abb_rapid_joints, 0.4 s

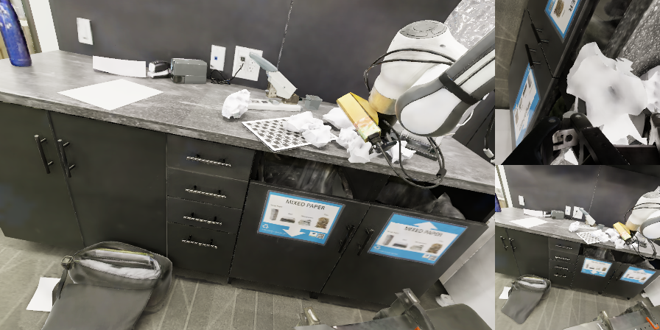R joints -15 9 -1 -134 -54 163 118, 580 -161 72, 35 -34 -87, 94 15 32, 48. Camera 28 361 347, 81 -25 -53, -19 -97 17
MoveAbsJ [-15.0,8.7,-1.1,-133.7,-53.6,162.9,117.6], vmax, fine, tool0;
g_MoveTo 48.3;

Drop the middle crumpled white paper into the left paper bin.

MoveAbsJ [-10.6,7.7,-2.5,-139.0,-76.3,159.4,134.5], vmax, fine, tool0;
g_MoveTo 8.7;
